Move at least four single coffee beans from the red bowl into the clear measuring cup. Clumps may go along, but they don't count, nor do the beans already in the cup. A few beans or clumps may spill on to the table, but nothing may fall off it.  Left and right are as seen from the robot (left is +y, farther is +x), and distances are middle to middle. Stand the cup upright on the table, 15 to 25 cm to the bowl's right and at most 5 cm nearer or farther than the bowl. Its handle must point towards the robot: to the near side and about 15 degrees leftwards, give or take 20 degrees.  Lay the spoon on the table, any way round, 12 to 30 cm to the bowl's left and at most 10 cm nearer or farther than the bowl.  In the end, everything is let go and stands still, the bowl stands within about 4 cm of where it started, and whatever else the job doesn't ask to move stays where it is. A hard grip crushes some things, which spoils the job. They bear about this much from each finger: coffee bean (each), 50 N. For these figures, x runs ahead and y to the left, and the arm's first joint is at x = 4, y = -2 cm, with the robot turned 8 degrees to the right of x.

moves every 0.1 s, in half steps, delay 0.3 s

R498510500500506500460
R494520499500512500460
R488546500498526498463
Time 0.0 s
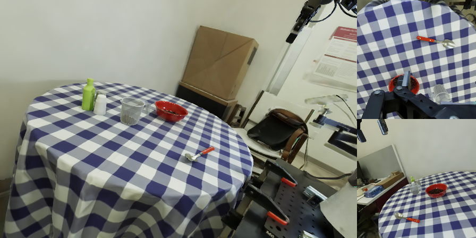C521 R577474393486599497455491411083e653405294

R480568499500538498473
R476586500497548496482
R471594498497554496492
R480570499498540498500
R480570501498542498500
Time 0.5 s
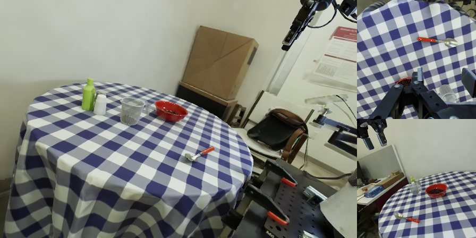C521 R575481393486599498445490417048e651404294

R478572501498546498500
R482556503500538498500
R480566501498540498500
R478574501498546498500
R482558503498538500500
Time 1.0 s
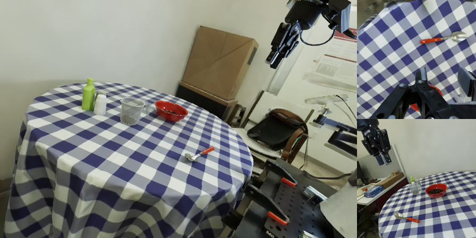C521 R571495392488599499425491435043e646402295

R480568501498540498500
R478574501498546498500
R482558503500536498500
R480568501497540496500
R478574501498546498500
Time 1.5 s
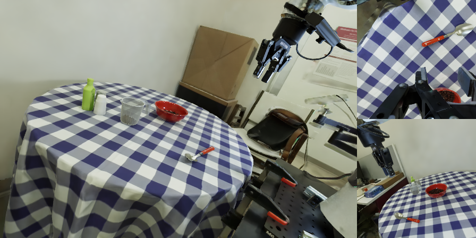C521 R568506391490599500413491452043e640399298

R482560503498538498500
R480570503498540498500
R478576503498546498500
R482560503498536498500
R480570501497540496500
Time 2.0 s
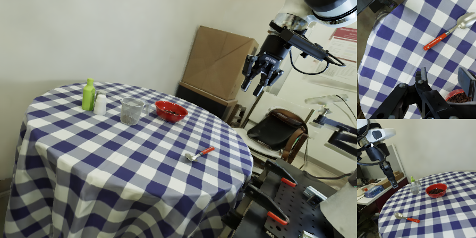C521 R565519390492600502403493477043e630396305

R476578504498546498500
R480562503498536498500
R480572501496540499500
R476578502496546499500
R479560505498538498500
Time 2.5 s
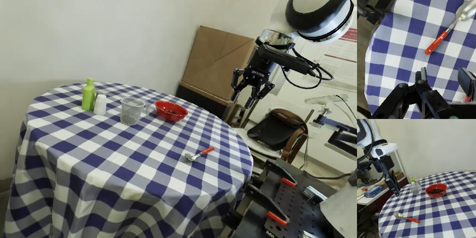C521 R561531390495600502400495501043e621394314

R475570506498540498500
R473576508497544496500
R477560510498534498500
R477568510497536496500
R478570512497538496500
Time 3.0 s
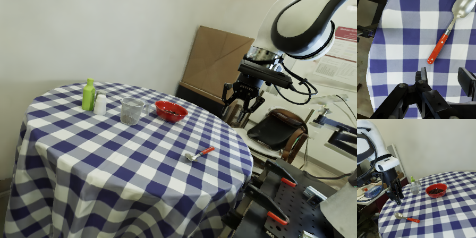C521 R558543388496600502403496525043e611395325

R478564512499536496500
R477562510500532498500
R479554509500528498500
R481546509500524498500
R483538511500520498500
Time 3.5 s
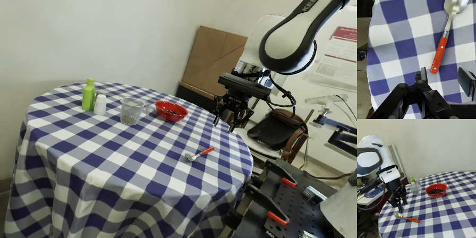C521 R555555388498600500412498547043e602398337

R485532510500516498500
R487526510502514498500
R489522510502512498500
R489522508502512500500
R489522508502512500500
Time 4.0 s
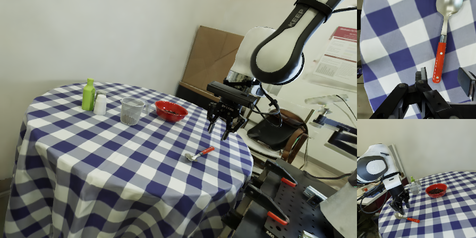C521 R553562388499600499419500558043e596402344

R491518507502510500500
R493514507502506500500
R493508509
R493504509
R495502509
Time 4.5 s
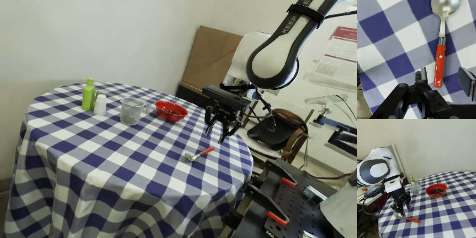C521 R552565388500600499423500564043e593404347

R495500509
R497502507
R497502505
hold
hold
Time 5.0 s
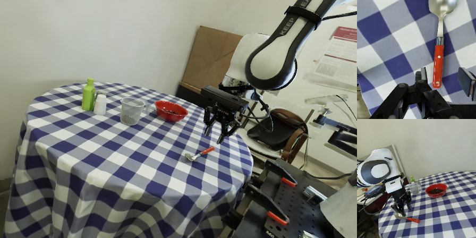C521 R552566388499600499423500564043e592405348

hold
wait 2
R497516496
R493532493
R492546489
R491550491
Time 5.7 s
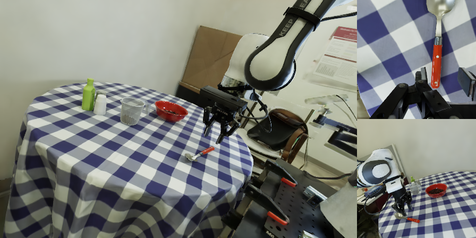C521 R551566389500600500424500564043e592405348

R491548493
R491540497
R494532499
R494524501
R496520501
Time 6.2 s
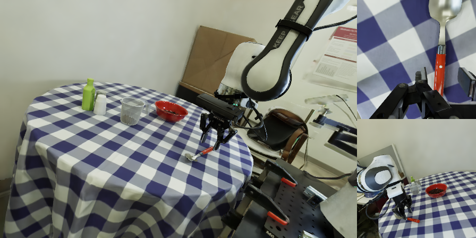C521 R550573387499600500423500564043e586409352

R496518501
R498518500
R498516500
R500510500
R500506500
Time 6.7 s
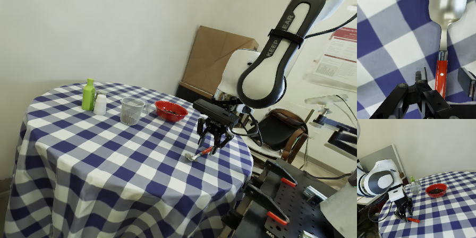C521 R549578387500600500423500564043e583413354

hold
hold
hold
hold
R500498500500502500460
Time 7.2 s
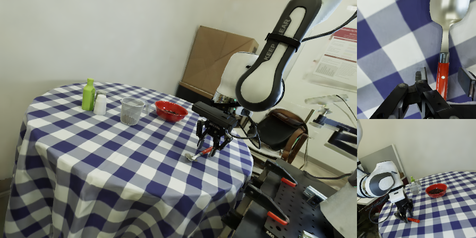C521 R549580387500600500423500564043e581414355

R500498500500502500460
R500498500500502500460
R500498500500502500469
R500498500500500500479
R500498500500500500485
R500498500500500500485
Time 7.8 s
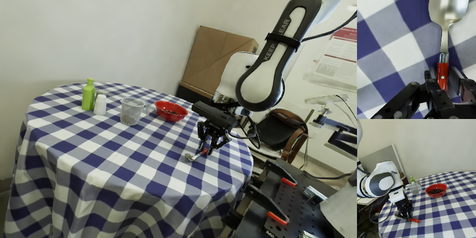C521 R549580387500600500424500565018e581414355

R500498500500500500485
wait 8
R494484503
R486468504
R460448514500496498490
R434430520498492498490
R415438526498490498490
R407456527498488498490
R409478528498488498490
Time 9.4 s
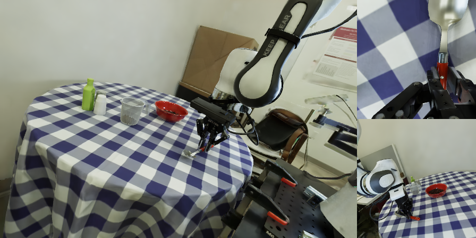C521 R546576389499600501424499565015e582413354

R434494520496490499490
R435506522495490497490
R429514525495488497490
R418518531495488497490
R427520526495490497490
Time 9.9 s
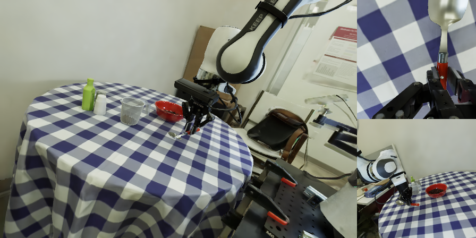C521 R530567394499600502421498561015e582411350

R429530523495490497490
R435538522496490499490
R439540522496490499490
R447540521496492499490
R462534516495494497490
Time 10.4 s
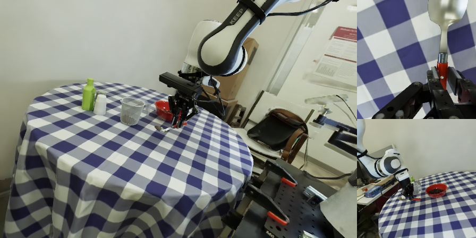C521 R517567399499600501418498556015e577415352

R471536511495494497490
R479536507495494497490
R485536504496496499490
R486534504496496499490
R488534504
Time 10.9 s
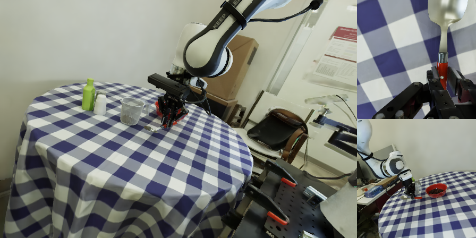C521 R509572402499600501416498554015e572421355

R488532504
R490528504
R492526503
R494524501
R496520501
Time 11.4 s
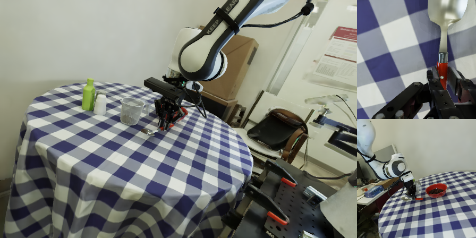C521 R507575402499600501415499553015e570424357

R496518501
R496516501
R496514501
R496514501
R498514500
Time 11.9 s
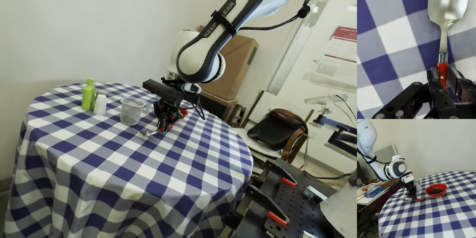C521 R507577402500600501415500553015e569426357

R498512500
R498510500
R498504500
hold
hold
hold
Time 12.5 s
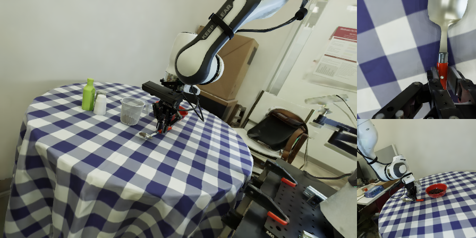C521 R506579402500600500415500552015e568427358

hold
hold
hold
hold
hold
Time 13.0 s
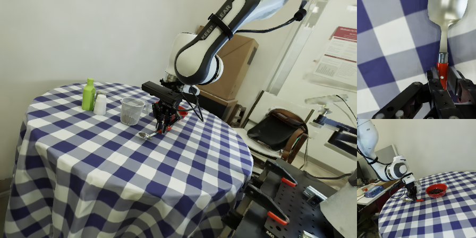C521 R506579403500600499415500552015e568427358

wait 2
R502498500500500498540
R502498500500500498540
R502498500500500498540
R502498500500500498532
R502498500500500498523
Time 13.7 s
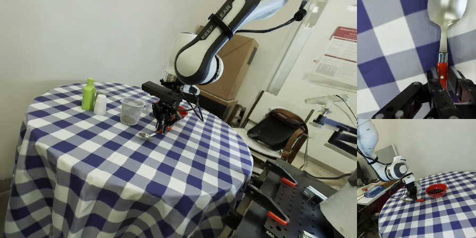C521 R506579402499600499415500552020e568427359

R502498500502500500514
R500498500502500500505
hold
hold
hold
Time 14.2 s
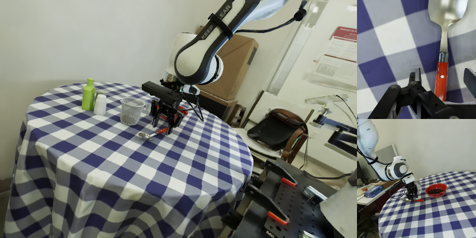C521 R506579402500600499415500552057e568427359

hold
hold
R504500501
hold
R502484502
R503466504
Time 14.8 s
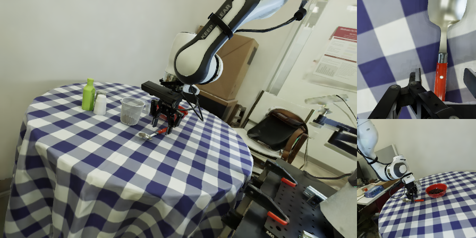C521 R506579402500600499415500552057e568427358

R504430512
R509398519
R517406542
R522424563
R525454569
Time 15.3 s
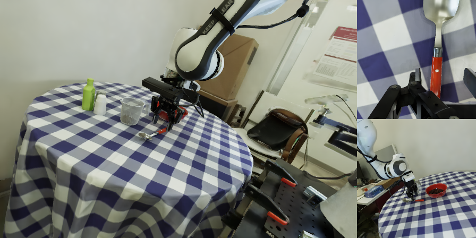C521 R505574404500600501415499552057e569425357

R523484579
R515502585494498501500
R510512592494496501500
R502518575494496501500
R498524579494498501500
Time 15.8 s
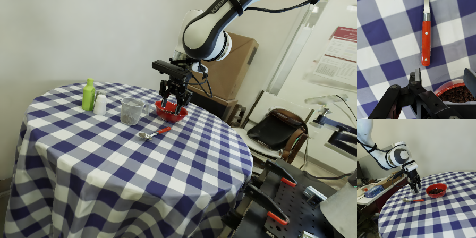C521 R510561416501600502415499553057e575419356

R497528583494498503500
R497528594494498503500
R496526580494498503500
R496542576494498503500
R494554568494496503500
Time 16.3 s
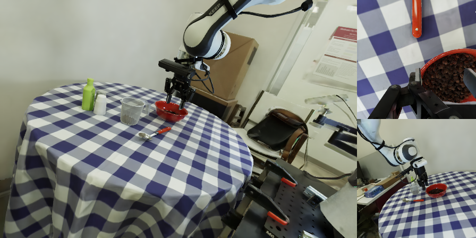C521 R513560430501600502415500553057e576422362

R494562562494496503500
R492560552494498503500
R490560540494498503500
R488554528494498503500
R489550522494498503500
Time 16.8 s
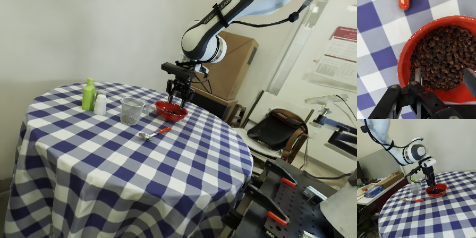C521 R515564443501600502415500553057e575429368

R489546518494498503500
R490542516494498503500
R492540515494498503500
R492536513
R494534513
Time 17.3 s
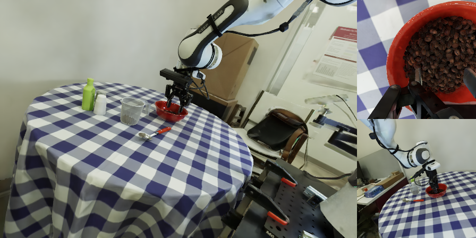C521 R515570446501600502415500553057e574435371

R494534511
R493530509
R493526509
R493522507
R493520507
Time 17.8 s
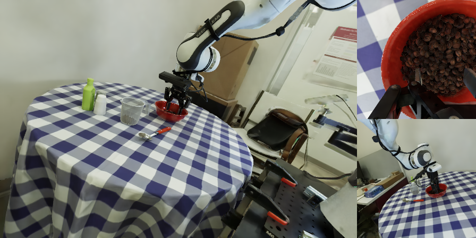C521 R515573447502600501415501553057e573438372

R493520507
R493520507
R495518507
R495514505
R496506501
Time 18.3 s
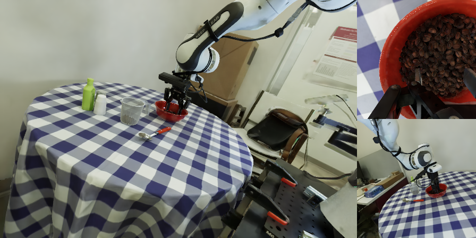C521 R515575447501600501415501552057e573439373

R496500499
R497498496
R499496496
R500496498
hold
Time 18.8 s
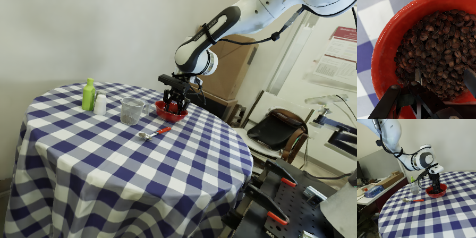C521 R514577449500600499415500552057e573441374

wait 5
R502496498500500500460
R502494498500500500460
R502494498500500500460
R502494498500500500461
R504486497500500500471
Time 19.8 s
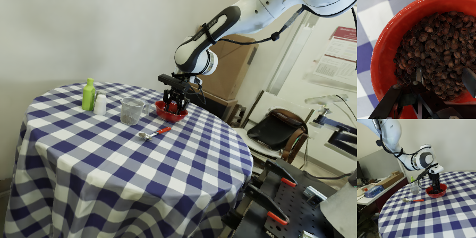C521 R514577448500600499415500552049e573441374

R503476495500500500480
R503478495500500500489
R503482495500500500493
R505490493500500500493
R505496491500500500493
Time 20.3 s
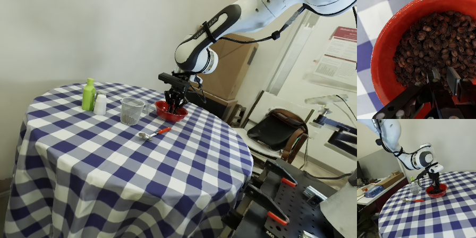C521 R513575449500600499415500552013e573441374

R505500491
R505500493
R503498495
R502496498
hold
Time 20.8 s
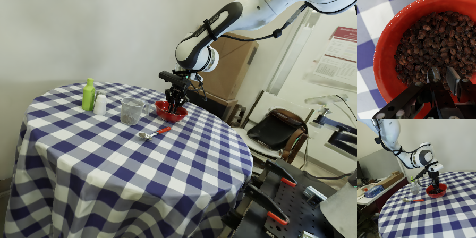C521 R514574449500600499415500552013e573439374

hold
hold
R498502502
R498504502
R498504502
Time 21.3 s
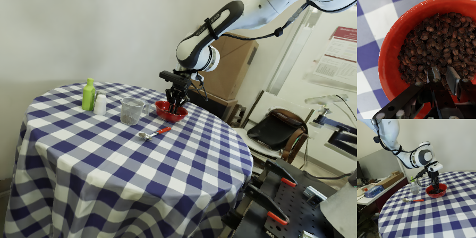C521 R514573448500600499415501552013e573438373

hold
hold
hold
R496490499500500500487
R493476497
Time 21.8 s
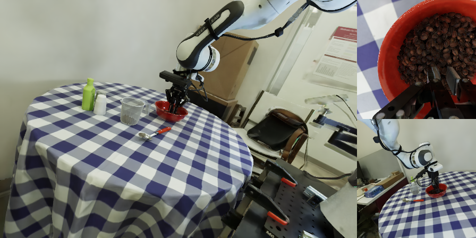C521 R514573448500600499415500552013e573438373

R479448483
R467420469
R453420449
R447428433
R448444429497504494490
R448460427497504494490
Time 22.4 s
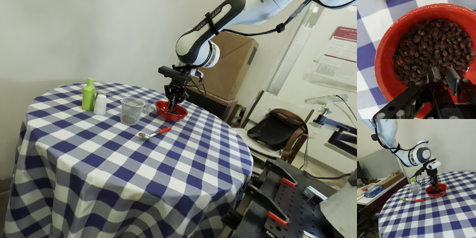C521 R510567447498600501414498551013e573436371

R446468429497504494490
R447472431499506494490
R464480451499506496490
R464482451499506496490
R462482449499506494490
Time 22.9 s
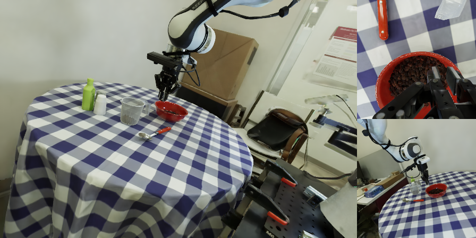C521 R499558436498600500413498550013e571430365

R453480443499506494490
R463482455499504494490
R461484460499504494490
R464486467499504496490
R467488471499506496490
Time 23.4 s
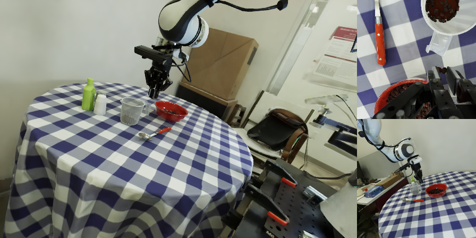C521 R488556424498600500414498550013e567429359

R470490474499506496490
R472492478499506494490
R477494483499506494490
R480496487499504496490
R482498491499504496490
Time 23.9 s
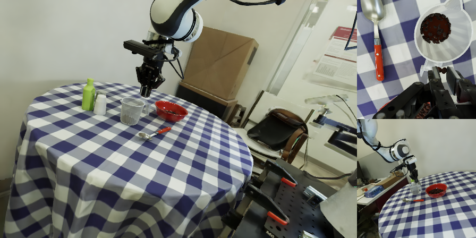C521 R481554418498600500413498550013e565429356

R483500493499504496490
R483500493499506496490
R480502491499506496490
R485502494499506496490
R490504498499504494490
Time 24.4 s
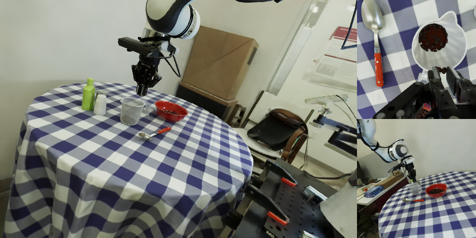C521 R478553414498600500413498550013e564429355

R492504503499504494490
R493504505499504496490
R493504507499506496490
R493506507499506496490
R495506507
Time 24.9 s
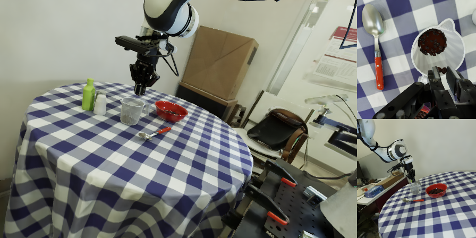C521 R476552412498600500413499550013e563429354

R495506505
R497506505
hold
hold
hold
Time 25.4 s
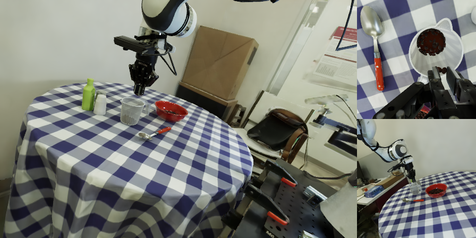C521 R476553413499600499415500552013e562430355

R504496501
R504496501
R504496501
R504496499
R504496499
R504496499
R504496499
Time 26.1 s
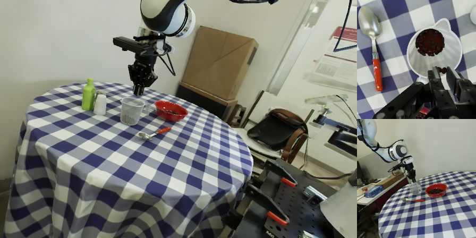C521 R475553413500600499415500552013e562431355

R503498495496500503490
R503498491493500505490
R501504480481500511490
R499508470472500517490
R496526462469498519490
R494540464471498519490
R494538473478498516490
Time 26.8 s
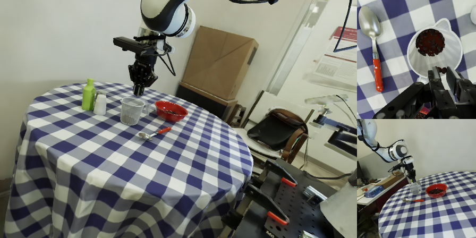C521 R475554413499600499415500553013e562431355

R488544478484498515490
R483542482490498512490
R481540485492498511490
R482536487494498511490
R480532491494500511490
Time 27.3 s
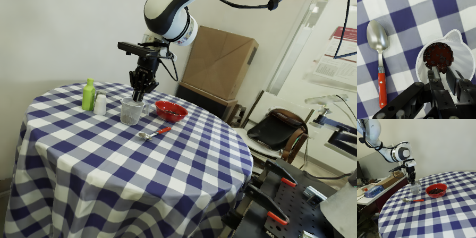C521 R476559408494599485415503553013e564433360

R481526495494500511490
R481524497494500511490
R479524497494500511490
R479526497494500513490
R480522499496500513490
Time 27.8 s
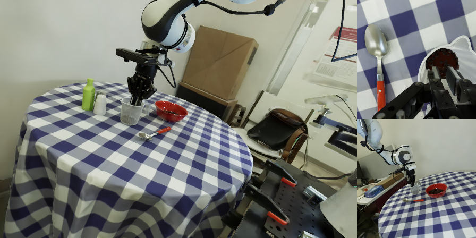C521 R476564406493598483415503552013e563435361

R480516501496500511490
R482512501496500511490
R482508501496500511490
R480506501496500511490
R482506501496500511490
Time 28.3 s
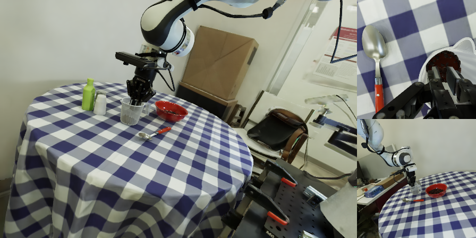C521 R476566405493598483415503552013e562436361

R486506502495500509490
R490506504497500505490
R494504503
R496502501
R497500496
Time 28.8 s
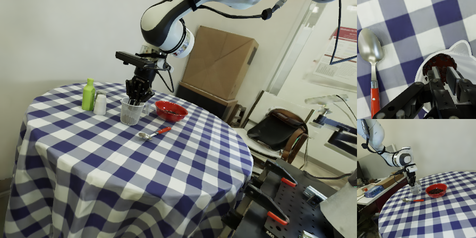C521 R474567405489598481415501552013e563437362

hold
hold
hold
hold
R502498500500500500514
